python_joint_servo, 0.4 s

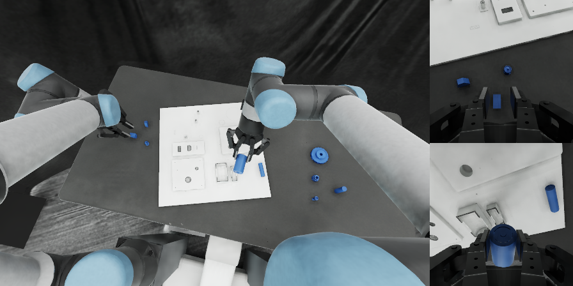R joints -171 -73 109 -96 -82 13, 378 -22 98, -51 6 -86, -11 -99 0, 31. L joints -164 -76 123 -128 -118 109, 409 389 76, 0 -50 -87, -100 -1 0, 27. Camera 143 26 758, 37 7 -93, 18 -98 0
right.servo_j([-2.990, -1.273, 1.894, -1.672, -1.440, 0.227])
right.gripper.move(0.031)
left.servo_j([-2.856, -1.332, 2.154, -2.231, -2.067, 1.895])
left.gripper.move(0.027)

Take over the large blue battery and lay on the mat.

right.servo_j([-2.991, -1.278, 1.890, -1.669, -1.434, 0.234])
right.gripper.move(0.000)
